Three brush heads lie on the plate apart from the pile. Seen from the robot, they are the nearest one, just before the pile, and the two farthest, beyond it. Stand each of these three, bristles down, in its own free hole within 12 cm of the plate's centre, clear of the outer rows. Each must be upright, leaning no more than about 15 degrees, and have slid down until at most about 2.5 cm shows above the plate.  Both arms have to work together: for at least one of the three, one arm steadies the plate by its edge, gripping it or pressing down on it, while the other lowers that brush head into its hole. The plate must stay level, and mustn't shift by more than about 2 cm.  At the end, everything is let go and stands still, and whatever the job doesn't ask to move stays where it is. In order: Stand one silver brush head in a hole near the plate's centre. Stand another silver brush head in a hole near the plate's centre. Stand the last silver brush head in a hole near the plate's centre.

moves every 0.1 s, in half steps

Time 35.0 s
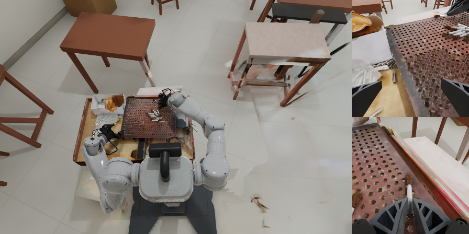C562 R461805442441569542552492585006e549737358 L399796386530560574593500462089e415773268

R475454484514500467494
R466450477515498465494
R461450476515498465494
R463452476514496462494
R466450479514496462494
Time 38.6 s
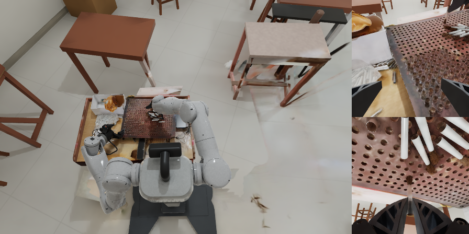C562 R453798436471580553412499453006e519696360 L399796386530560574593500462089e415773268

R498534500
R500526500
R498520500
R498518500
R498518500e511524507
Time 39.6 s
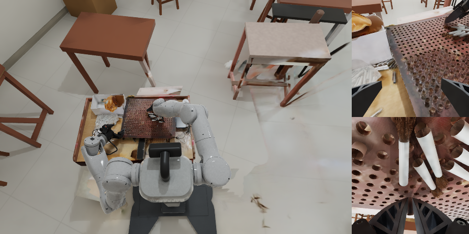C562 R453806436470580553412498453007e520705362 L399796386530560574593500462089e415773268

R498508500500498500515
R498506500500500500512
R499504498e506508501
Re508506502
hold
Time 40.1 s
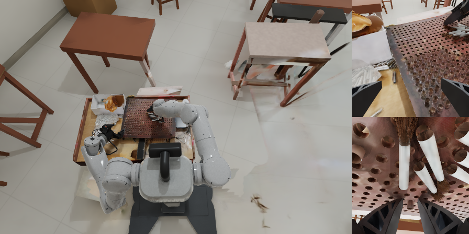C562 R453807436470580553412498453020e520706362 L399796386530560574593500462089e415773268

hold
hold
R501486496
R501472494
R507446489502500500524
R514434479500500500524
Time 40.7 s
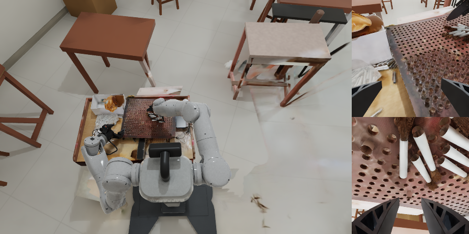C562 R454801433471580552412499453036e523699362 L399796386530560574593500462089e415773268

R521424466500500500539
R525422459500500500527
R520438460500500500535
R516450467502500500522
R509476480500500500512
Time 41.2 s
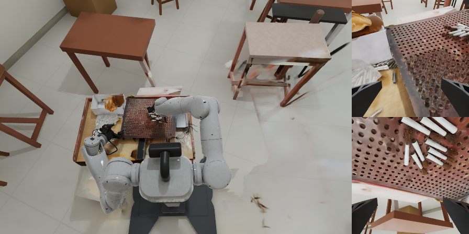C562 R459786425471580553412499453088e530684360 L399796386530560574593500462089e415773268

R503490495
hold
hold
hold
hold
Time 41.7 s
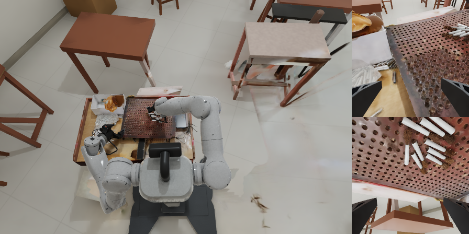C562 R459786424471580553412499453088e531683359 L399796386530560574593500462089e415773268

hold
hold
hold
hold
hold
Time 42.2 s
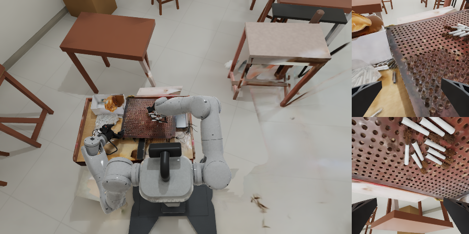C562 R459785424471580553412499453088e531683359 L399796386530560574593500462089e415773268

hold
hold
hold
hold
hold
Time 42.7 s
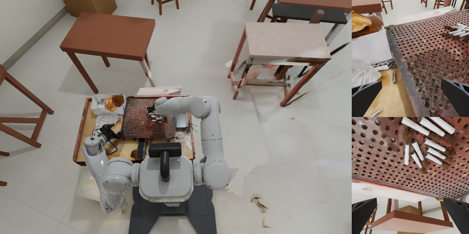C562 R459785424471580553412499453088e531683359 L399796386530560574593500462089e415773268

done
